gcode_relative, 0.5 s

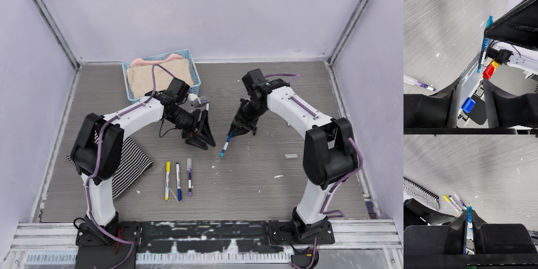R 314 -100 121, 11 38 -92, -38 -84 -39, 9. L 265 -17 132, -20 -79 -59, -9 -58 81, 40. Camera -159 -9 949, 49 1 -87, 0 -100 -2

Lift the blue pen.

T1 G91 G1 X-3.7 Y13.3 Z-8.2 A1.2 B-1.3 C3.2 S0.0
T2 G91 G1 X1.6 Y-4.1 Z-3.0 A-0.6 B-0.1 C0.2 S40.7
